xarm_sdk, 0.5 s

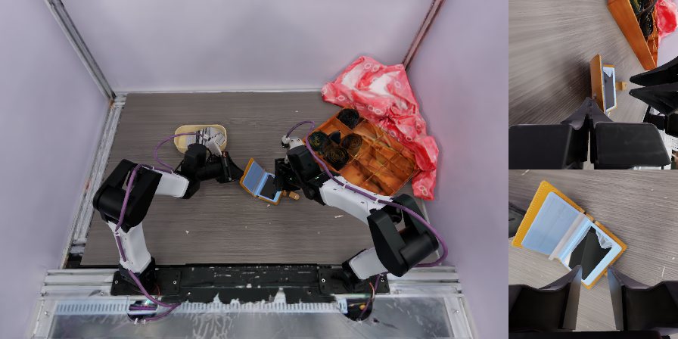R 303 -104 65, 58 38 -72, 28 -92 -26, 37. L 342 20 47, 43 -81 -40, -34 -55 76, 0. Camera -158 -29 966, 49 1 -87, -1 -100 -2
right.set_servo_cartesian([303.4, -103.6, 65.1, -160.2, -40.2, 3.9])
right.set_gripper_position(358)
left.set_servo_cartesian([342.0, 19.9, 46.7, 117.6, -30.9, 13.2])
left.set_gripper_position(0)

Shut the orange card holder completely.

right.set_servo_cartesian([284.8, -132.8, 73.1, -167.9, -51.3, 35.8])
right.set_gripper_position(355)
left.set_servo_cartesian([324.3, -14.6, 54.4, 119.5, -29.0, 15.3])
